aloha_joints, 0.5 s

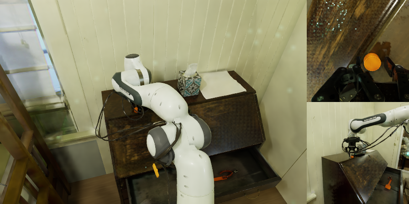R joints 5 29 15 -74 -8 102 68, 676 196 275, -2 -1 -100, 73 69 -2, 50. Camera -173 157 1074, 75 -5 -66, -7 -100 1
[0.089, 0.512, 0.270, -1.288, -0.148, 1.786, 1.186, 0.57]

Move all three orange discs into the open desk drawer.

[0.089, 0.509, 0.267, -1.316, -0.148, 1.816, 1.187, 0.58]
